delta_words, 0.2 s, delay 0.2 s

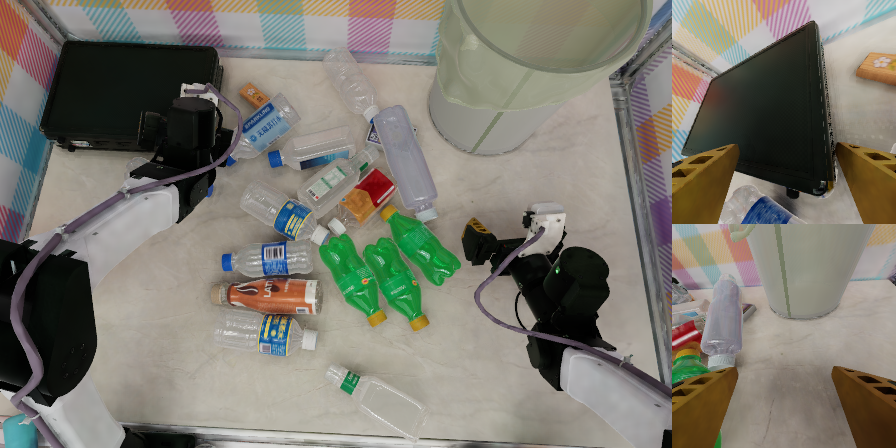R 276 680 218, -16 43 89, 99 11 13, 93. L -271 684 397, -36 57 74, 87 49 5, 93. Camera 753, 0 95 30, 100 0 0

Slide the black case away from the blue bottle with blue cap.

L left 64 up 13 near 17 tipaway 1 cw 4 tipleft 2
